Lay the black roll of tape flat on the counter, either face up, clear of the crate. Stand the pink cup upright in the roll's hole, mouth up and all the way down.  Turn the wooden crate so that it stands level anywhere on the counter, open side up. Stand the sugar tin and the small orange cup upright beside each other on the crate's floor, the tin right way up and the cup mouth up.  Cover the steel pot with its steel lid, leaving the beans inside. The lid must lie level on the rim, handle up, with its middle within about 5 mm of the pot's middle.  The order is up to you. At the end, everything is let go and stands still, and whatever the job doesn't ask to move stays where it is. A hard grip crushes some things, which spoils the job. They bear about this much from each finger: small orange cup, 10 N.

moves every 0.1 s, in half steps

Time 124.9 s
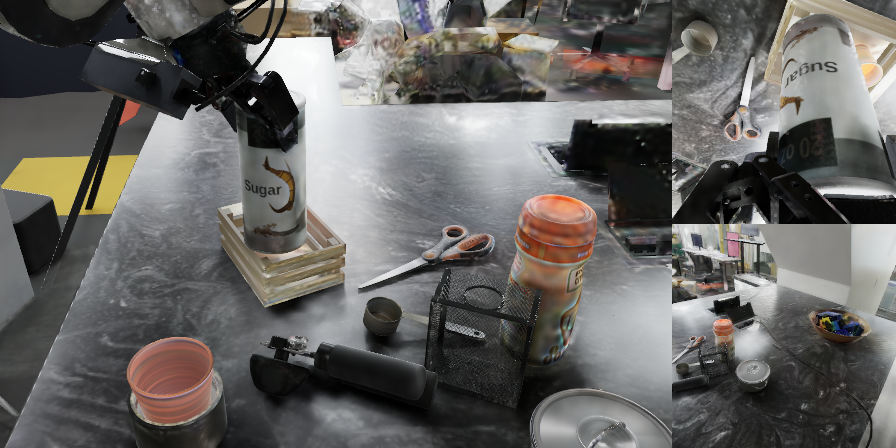C531 R481574417533588534426502567076e386486311

R524474532507502499490
R523472534508502497490
R523472534508502497490
R519478530507502499490
R514486520
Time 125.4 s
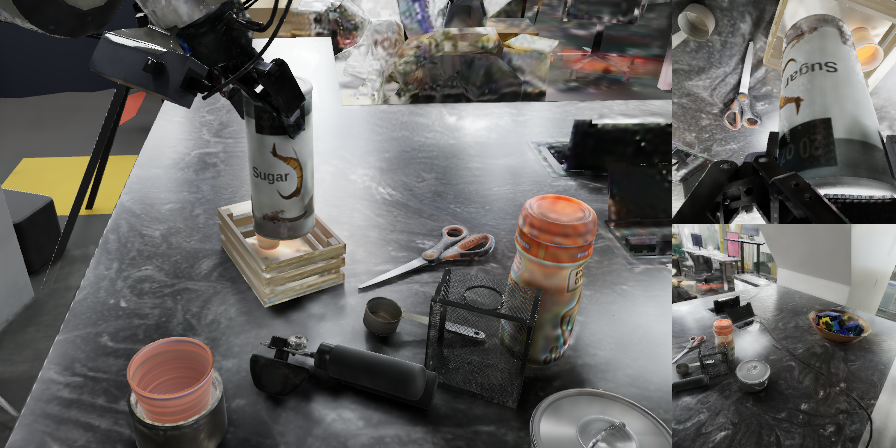C531 R483571420534587536427501568076e388486311

R509496511
R503500503
hold
R496500496
R496498496
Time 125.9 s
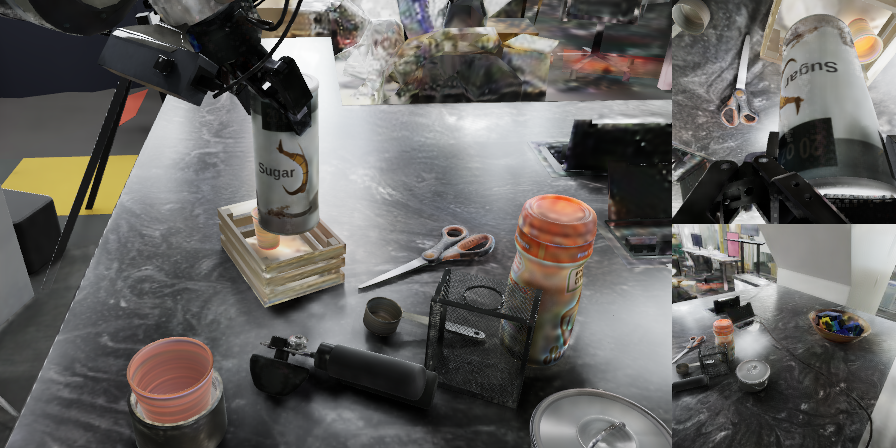C531 R485571422534587537427500568076e390486312

R496498496
R496498496
R496498496
R496498496
R497498494
R497498494
R497498494
R497498494
R497500494
R497502494
R497504494
R497504497
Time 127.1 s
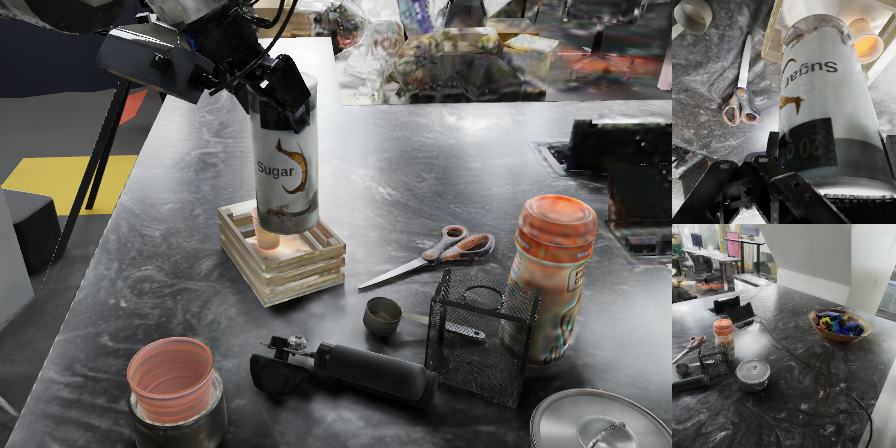C531 R484571421535587536427500568076e389486311

hold
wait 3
R499508501
R499518501
R499534501
R500548503
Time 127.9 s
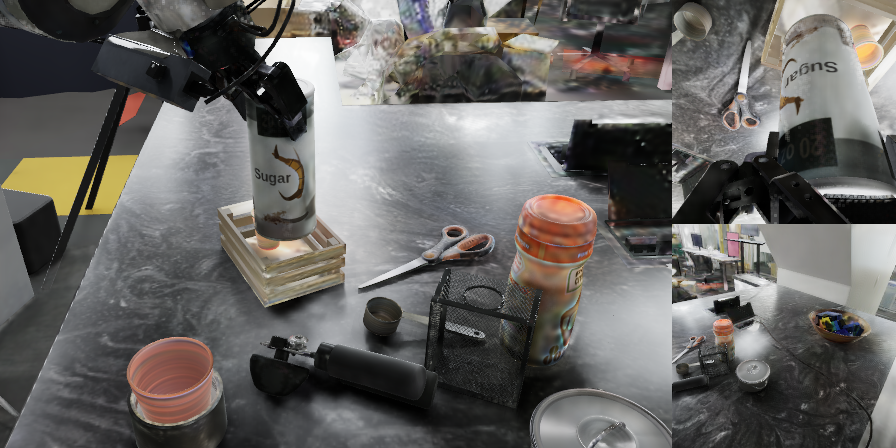C531 R483573421535587536427501569076e389486312

R503560506
R506564508
R511554511
R513548513
R514542514504498504490
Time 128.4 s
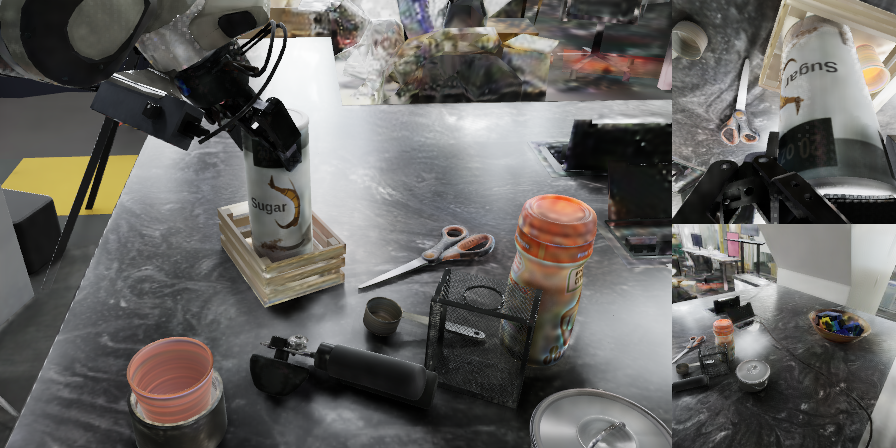C531 R482581420536587535427502569076e391486313

R514536514
R514532514
R511530514
R511528514
R510528513
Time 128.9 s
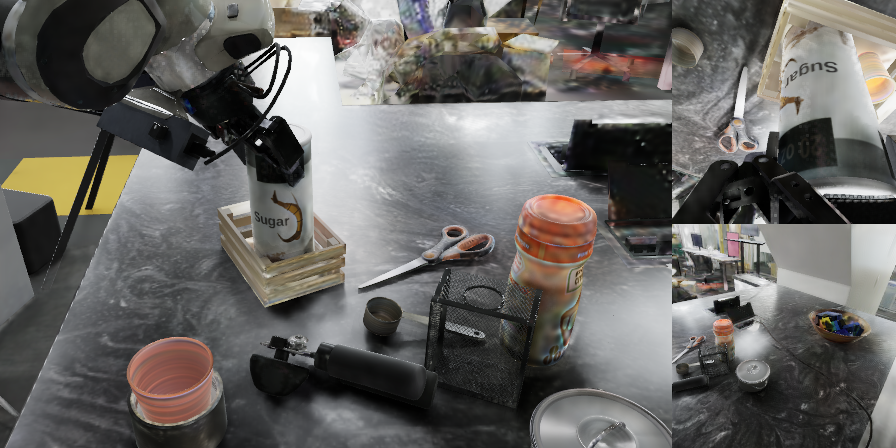C531 R482587420535587535427502569076e395486314

R510526513
R510520513
R509514514
R510510515
R510508515
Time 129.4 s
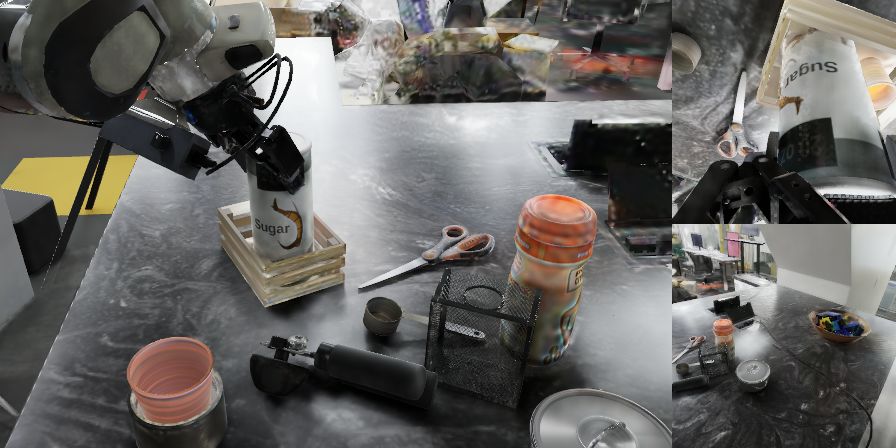C531 R482589420535587535427502569076e397486314

R510506513
R510506513
R510506513
R507504513
R504500510
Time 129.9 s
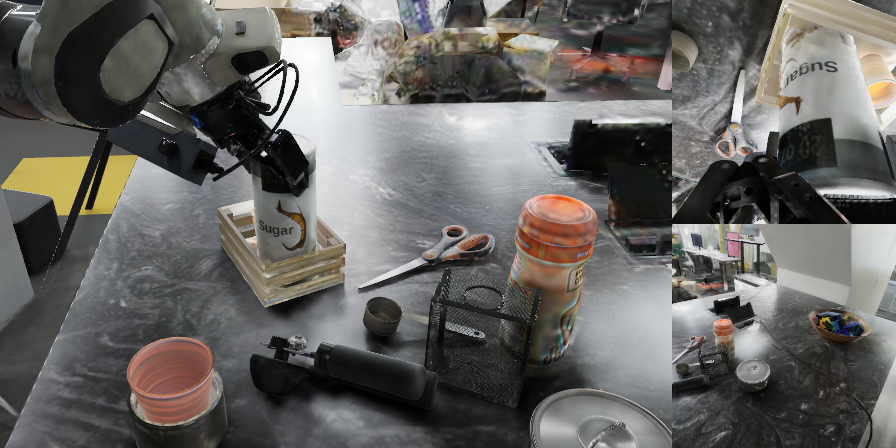C531 R484590421535586536427500569076e399486315

R500500508
R497500506
hold
hold
hold
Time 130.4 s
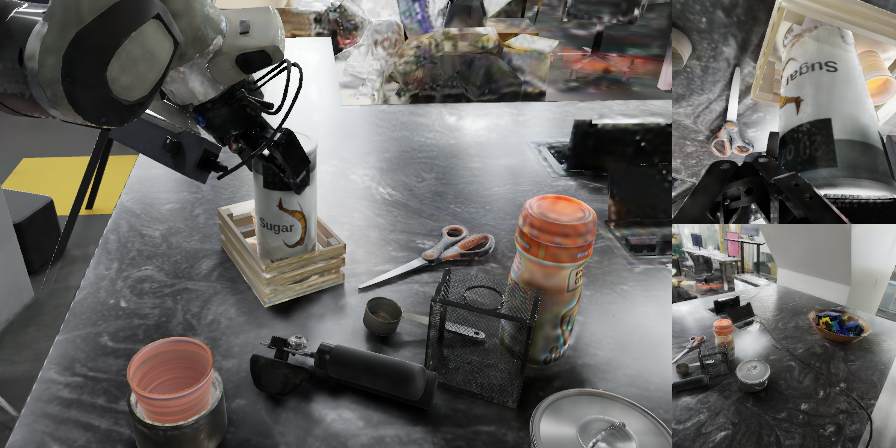C531 R484590422534586537427499568076e401486315

hold
hold
R501500496
R501500496497500500514
R501500496497500500514
R501500496497500500514
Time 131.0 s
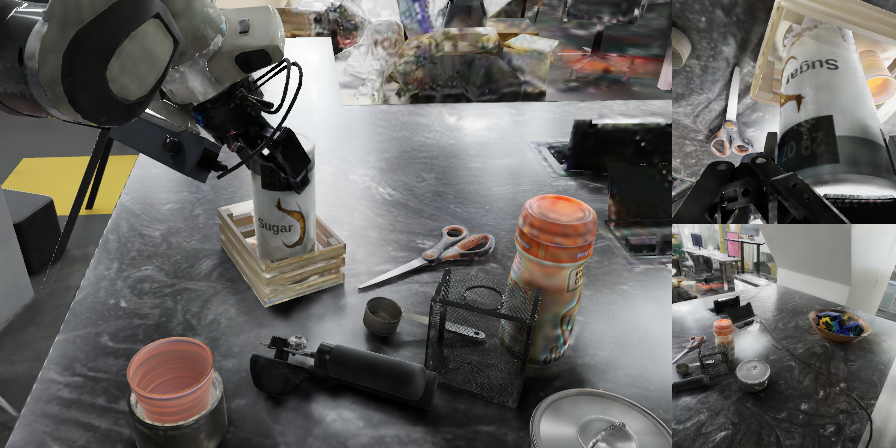C531 R484589422534586538427499568084e401486315

R500500494497500500511
R497506492
R497510489
R497508492
R499506493
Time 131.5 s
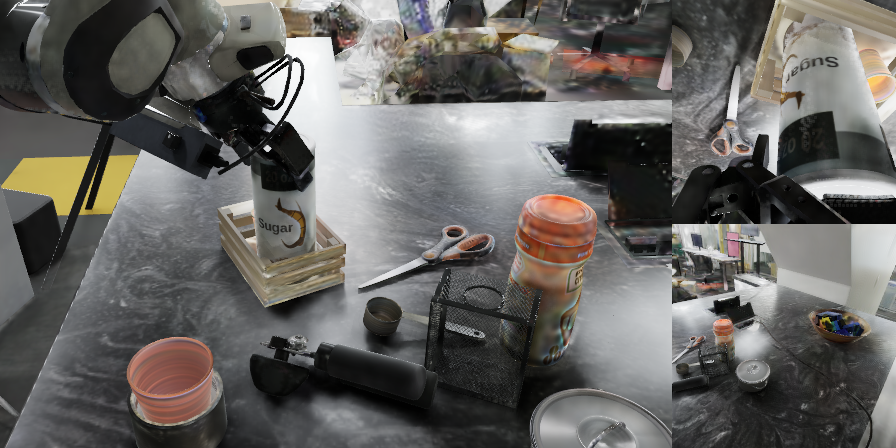C531 R484589422534587537427500568090e401486315

R499504493
R499504496
R499504496
R491490489
R487476482
R474450469
R462428459
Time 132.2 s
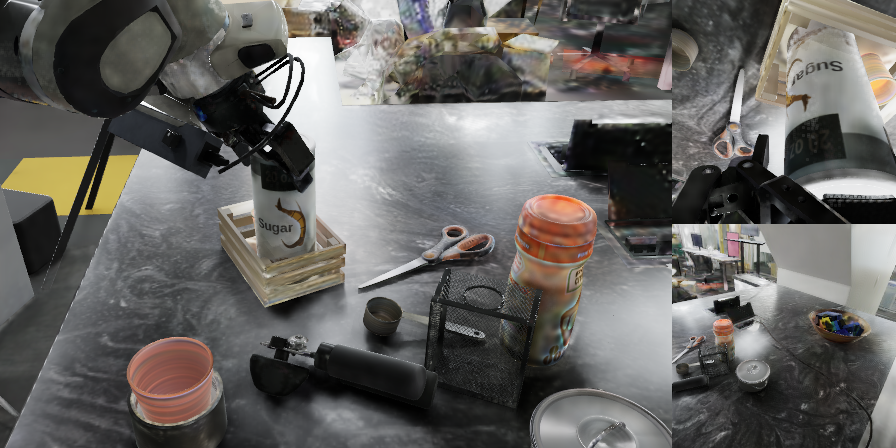C531 R484587420532587536426499568090e397486313

R449408452
R442396445
R437390438
R436390434
R449422449
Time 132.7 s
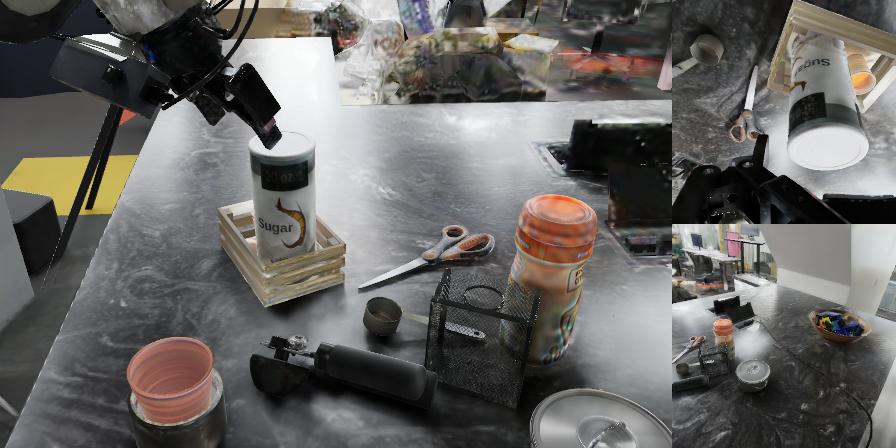C531 R476570411535587534427502568090e378487305

R463454469
R476486485506498503500
R484502496506498506500
R487506502506496506500
R489502506506496506500
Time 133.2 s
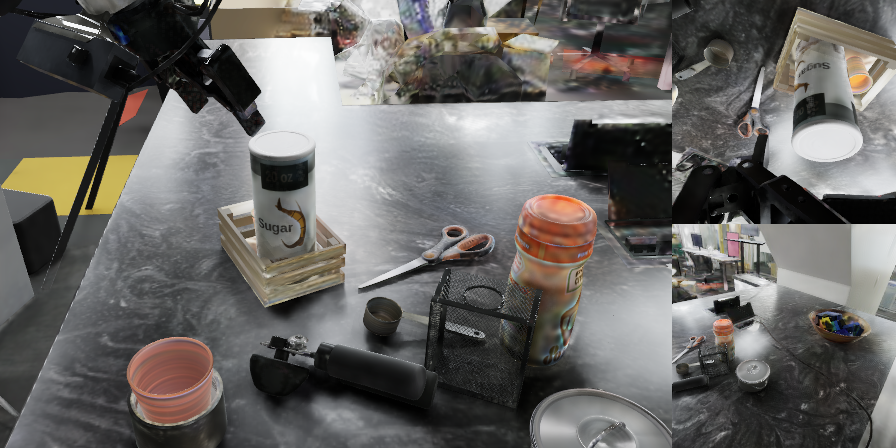C531 R473566408536587534428502569090e371489301

R490500507504496504500
R492498506
R496500504
hold
hold
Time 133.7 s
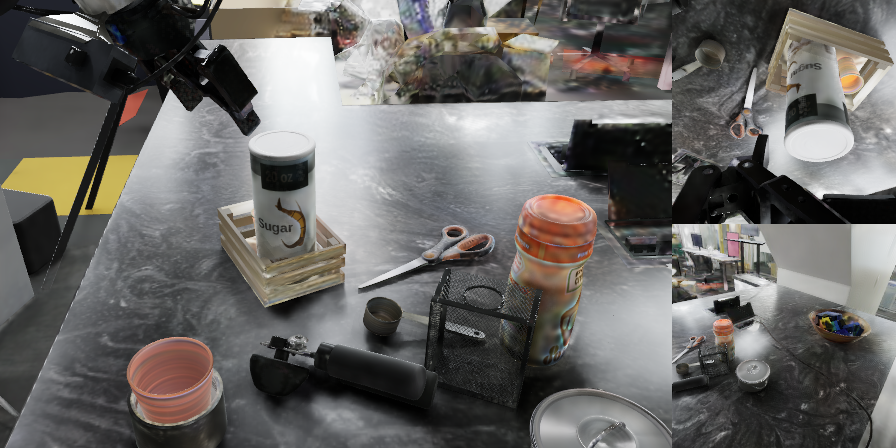C531 R472566408534587536427500568090e371489300

hold
hold
hold
hold
hold
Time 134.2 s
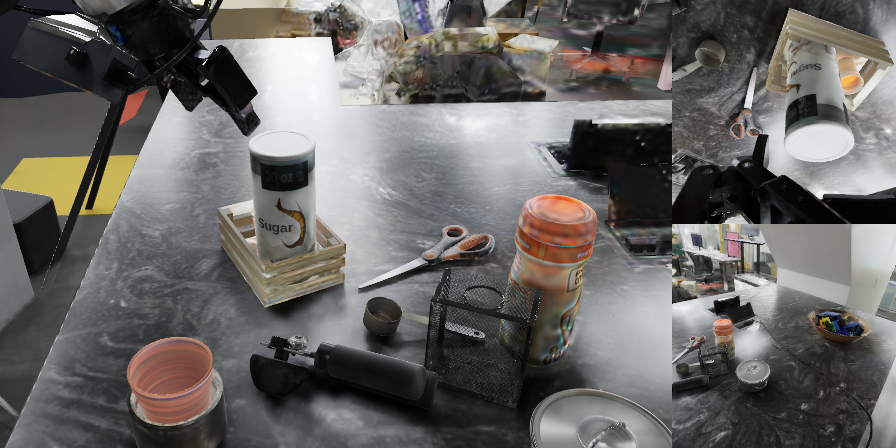C531 R472566408534587536427500568090e371489300

hold
hold
hold
hold
hold
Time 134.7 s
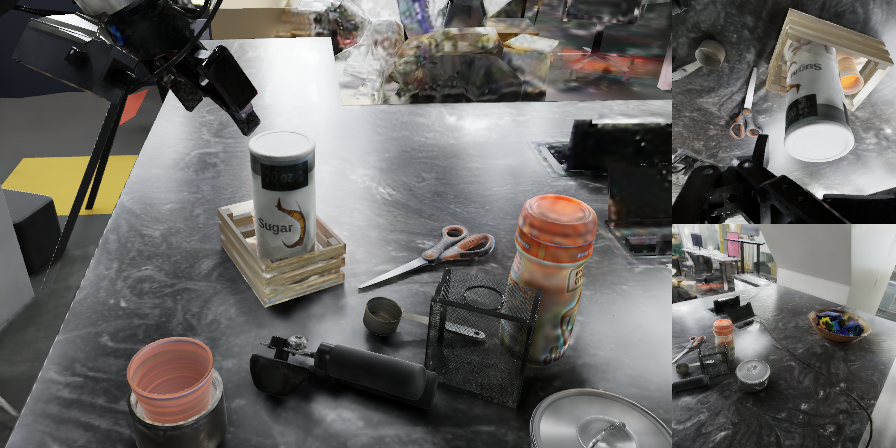C531 R472566408534587536427500568090e371489300

done
